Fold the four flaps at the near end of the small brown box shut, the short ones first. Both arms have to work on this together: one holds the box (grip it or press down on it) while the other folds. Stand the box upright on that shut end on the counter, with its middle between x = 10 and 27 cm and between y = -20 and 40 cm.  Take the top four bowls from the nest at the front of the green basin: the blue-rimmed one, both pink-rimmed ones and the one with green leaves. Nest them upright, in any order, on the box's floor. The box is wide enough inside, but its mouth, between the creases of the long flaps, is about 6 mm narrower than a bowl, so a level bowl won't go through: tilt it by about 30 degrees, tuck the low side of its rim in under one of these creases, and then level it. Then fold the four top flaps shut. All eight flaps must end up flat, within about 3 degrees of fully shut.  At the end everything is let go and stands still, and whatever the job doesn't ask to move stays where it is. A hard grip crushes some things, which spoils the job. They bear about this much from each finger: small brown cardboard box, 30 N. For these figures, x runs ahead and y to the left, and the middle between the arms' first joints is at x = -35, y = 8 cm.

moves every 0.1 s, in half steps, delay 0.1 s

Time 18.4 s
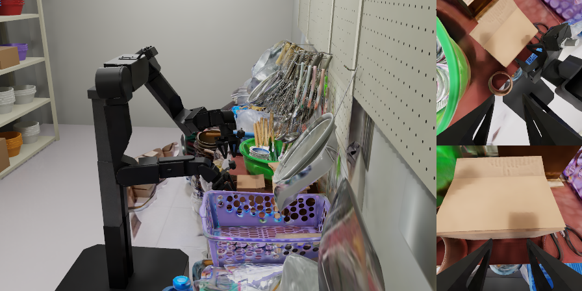C520 R518706663573568494492500400059e409677643 L513677693511594468424487436050e468654774

R480434517 L529452543505498493513
R496422509 L520458539502498499512
R505418506 L519460535503498501507e533442541
R536430504499500494500 L533462546504496500514e532436544
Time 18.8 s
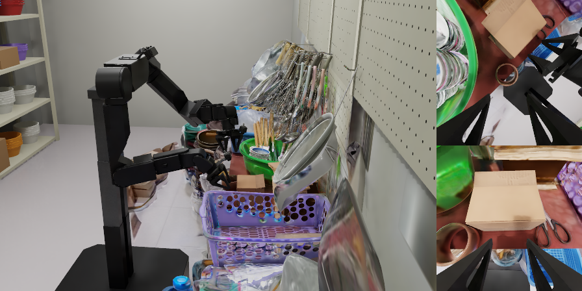C520 R514696665572569495493500400059e408677642 L514674701507596472426486434064e474645783

R561448500499500494500 L539464549505496497513
R557464502499500494500e561490491 L535472541504494498507
R540500504e543492491 L533480537503494501513e522448529
R531522507 L543482539504494500512e526438529
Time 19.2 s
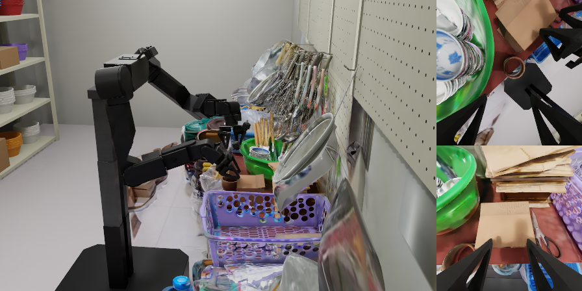C520 R524686664575566494492500400059e418676641 L517672708503597474428484432079e477637789

R524528503 L550482548508494498507
R515514503 L534482527
R505508506 L527486517501496497512e518456513
R499512507 L527482517501496497511e524444515
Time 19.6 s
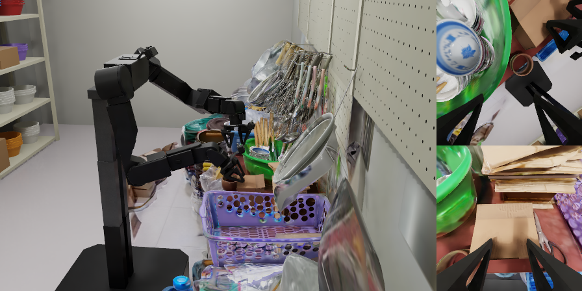C520 R528690663574567494492499400059e421675640 L520673714500597477430484430091e479630793

R497514508 L538478530506496495506
R495514507 L534478523
R495512507e500498491 L525484514501496497500
R496512509e500498491 L524482515e521446509
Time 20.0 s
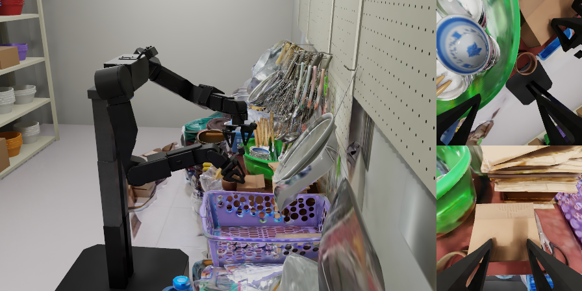C520 R529691664574567494492500400059e421675640 L523674717500598479431485429098e482625795

R495514507 L526482516501496497500e524434512
R494516505 L534474527506498495500
R492516506 L527476513
R492516506 L518482504
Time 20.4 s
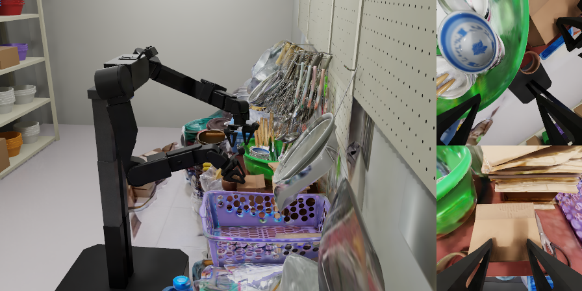C520 R529691664575566494492500400059e422674639 L525674720498598480432484428098e484619796

R494514505 L515480503499498494500
R495512507 L514480502499498494500
R494514505 L514480502
R494512505 L514478502
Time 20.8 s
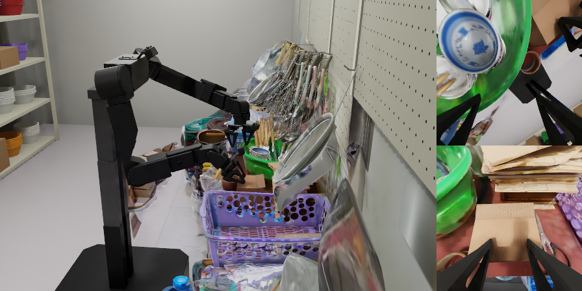C520 R529691664575566494492500400059e422674639 L525674720498598480433484428098e484618796

R496510505 L513480502
R496510505 L509486500
R496510505 L504494498
R496510505 L504496498
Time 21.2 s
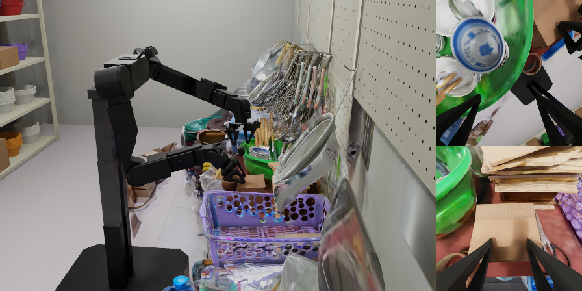C520 R529691664575566494492500400059e421674639 L527672721500598480433485427098e484617796

R496510505 L502496499
R496510505 L501496497
R496510505
R496510505
R496510505
R480508506
R467506506
R454506506
R447506507
R447510507
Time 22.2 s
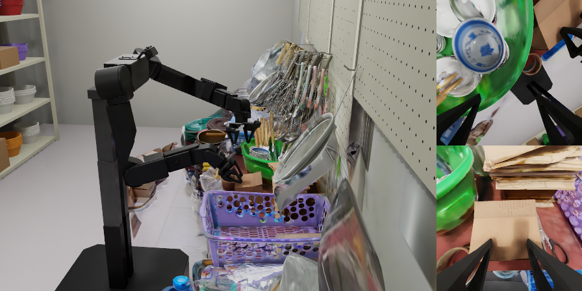C520 R525691664575565494492500400059e418675639 L527672721500598480433485427098e484617796

R447514507
R448518504
R448522504
R450526504
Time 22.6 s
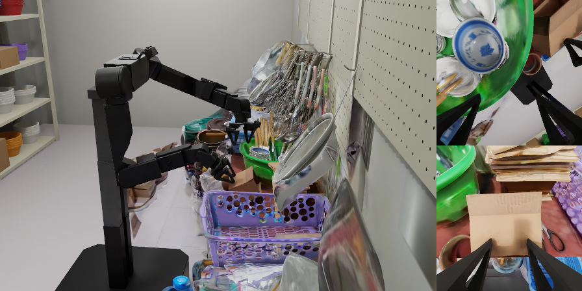C520 R517691664576565495492501400059e411676638 L527672721500598480433485427098e484617796

R453530504
R454534503
R456540503
R461548502498498505500
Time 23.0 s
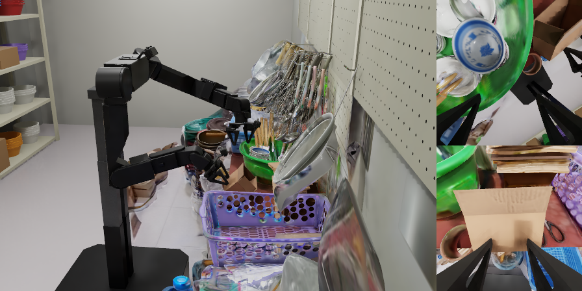C520 R510694665576565495492501400059e404676638 L527672721500598480433485427098e484617796

R472540499
R489530497
R497528499
R505532497
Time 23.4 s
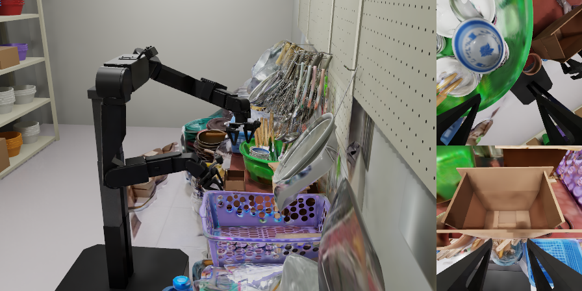C520 R506703665575567495493500400059e400676638 L527672721500598480433485427098e484617796

R511532499
R524518499
R538504498
R511468499
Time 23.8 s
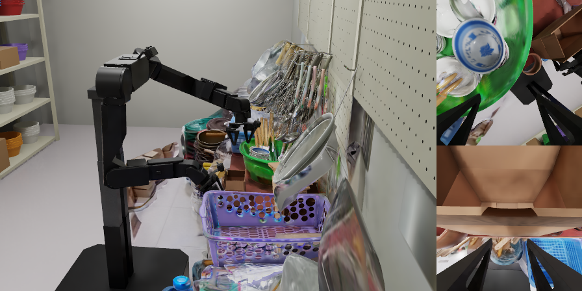C520 R507711665573569495494499400059e400676638 L527672721500598480433485427098e484617796

R470448502
R457420509501496506500
R469402509501492515500
R509372504500488513500
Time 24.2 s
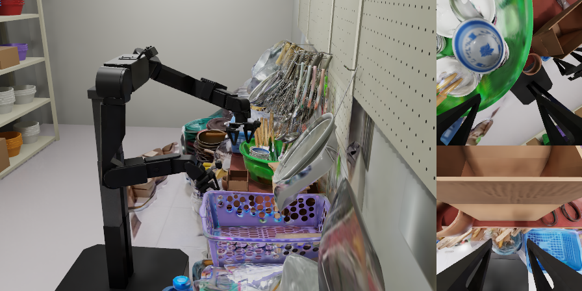C520 R500706666564577496495499400059e400676637 L527672721500598480433485427098e484617796

R527364504502484517500
R544376502502488517500
R545398499502492521500
R559436501501500524500
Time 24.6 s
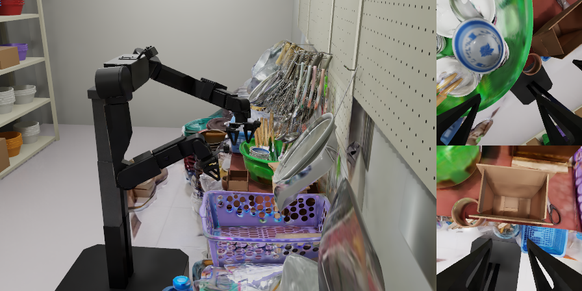C520 R502688667545589503504501400059e418671630 L527672721500598480433485427098e484617796

R569464489491502518500e731320330
R558492465477500521500e668348399
R548498475482500514500
R523510513500502513500
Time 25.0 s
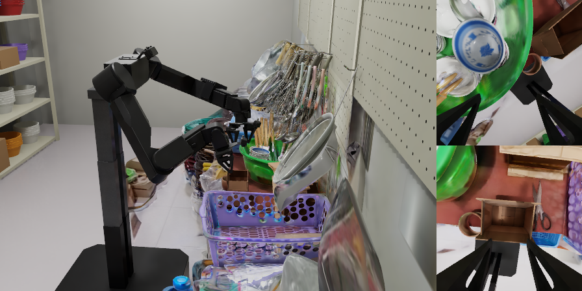C520 R515680664531595500502500400059e452647607 L527672721500598480433485427098e484617796

R521506518501502511500
R528490519503500505500e542466512
R527486517501498502500
R520490512499498503500
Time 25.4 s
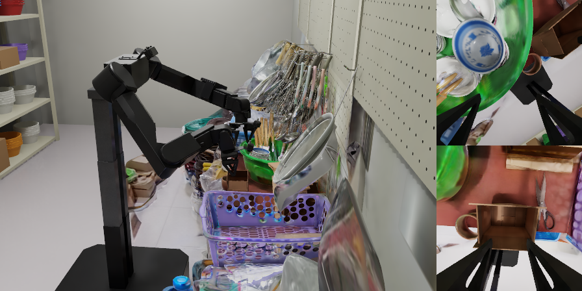C520 R518683664521598500499500400059e459642609 L527672721500598480433485427098e484617796

R515496517502500504500
R516494523503500505500e535466511
R516488523e539456506
R521482509497496495500
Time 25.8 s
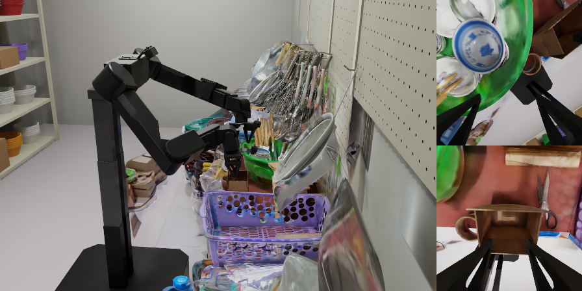C520 R520684665515599500498500400059e463638609 L527672721500598480433485427098e484617796

R506492511
R499498512
R498496513
R496496513
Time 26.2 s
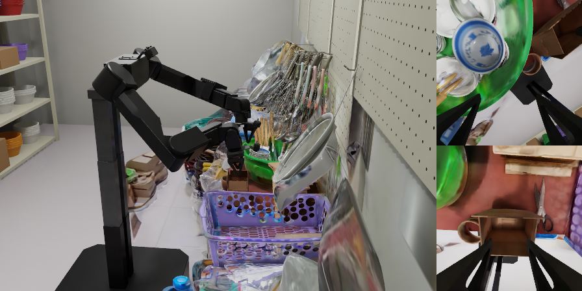C520 R522683665517599499498499400059e466634609 L527672721500598480433485427098e484617796

R498496513
R498498510
R497498508
R497498508
R497498508
R498500505
R500500504
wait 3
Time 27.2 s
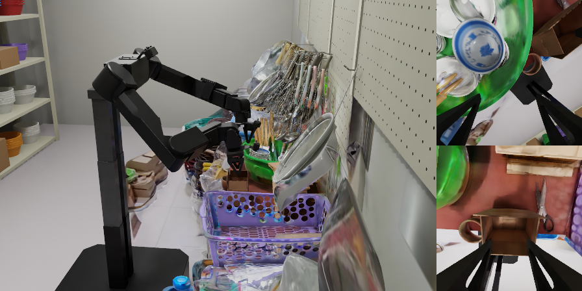C520 R522683665517599499498500400059e465635610 L527672721500598480433485427098e484617796

hold
hold
R501526497500506500510
R501554497500510500510
R495572496500508504524 Le510472502
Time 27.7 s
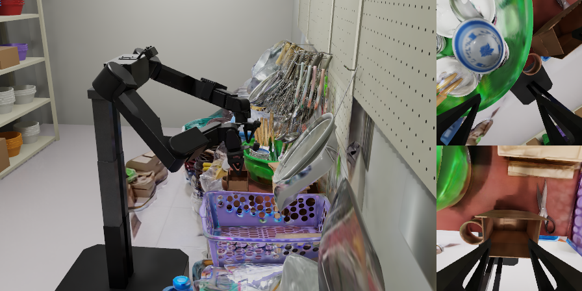C520 R522685667519598500498500400066e465636610 L527672721500598480433485427098e485617796

R499570489498506505519e498510510 Le512464501
R504560487497506504517e503500505 L502500512506502499500
R506554481494504501508 L499506512
R500500500500500500500 L500500500500500500500
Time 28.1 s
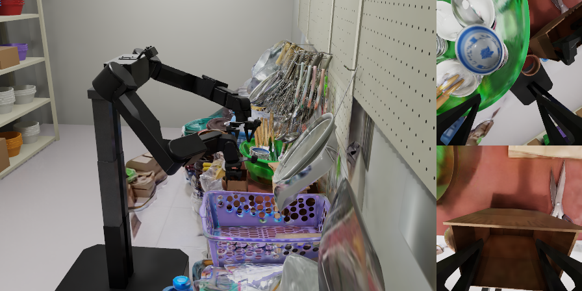C520 R521697668517598501497501400092e464640613 L527671720501598480432486428098e486613796

R500500500500500500500 L500500500
R514490502500494491500
R506498490
R506498490
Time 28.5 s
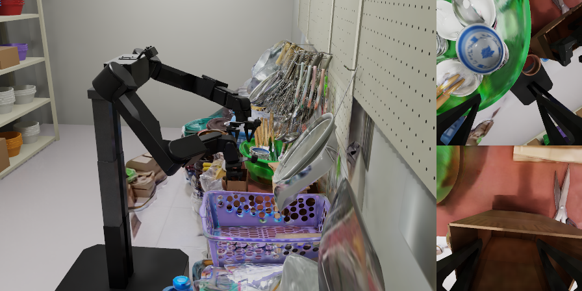C520 R521697669518598502498502400094e463641614 L527671720501598480432486428098e486613796

R505498488
R506498490
R505498488 L503496501
R504498491
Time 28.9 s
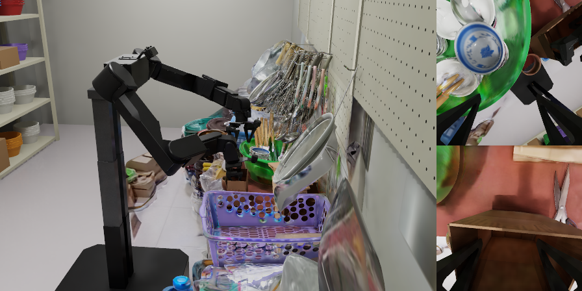C520 R521697669519598502498502400094e463641614 L527671720500598480432486428098e486612796

R503500492
R502500495
R503500496
hold
R503500492500504500506
R503500485498508501506
R503500485498508501500
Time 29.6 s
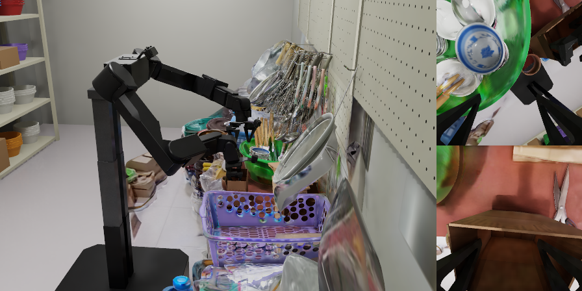C520 R521697669518598501497502400098e463641614 L527671720500598480432486428098e486612796

R504502482498508501500
R505500479497508499500e509484491
R503500480498508501500e511480490
R502498478496506502500
